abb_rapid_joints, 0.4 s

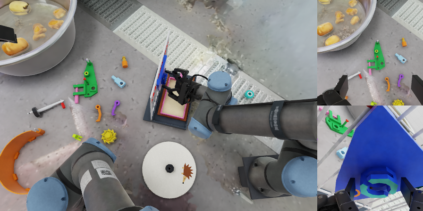R joints -33 -110 -129 -142 -84 133, 445 -5 205, 61 71 -35, 67 -23 71, 66. L joints -46 -53 -110 -84 70 41, 376 436 588, 51 0 -86, -2 -100 -1, 88. Camera 43 84 973, 34 -6 -94, -8 -100 3
T_ROB_R: MoveAbsJ [-33.4,-109.6,-129.0,-142.1,-83.5,132.7], vmax, fine, tool0;
T_ROB_R: g_MoveTo 66.3;
T_ROB_L: MoveAbsJ [-45.6,-52.9,-110.1,-84.0,69.7,40.7], vmax, fine, tool0;
T_ROB_L: g_MoveTo 87.6;

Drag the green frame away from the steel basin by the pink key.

T_ROB_R: MoveAbsJ [-32.0,-100.5,-137.1,-143.2,-82.1,133.2], vmax, fine, tool0;
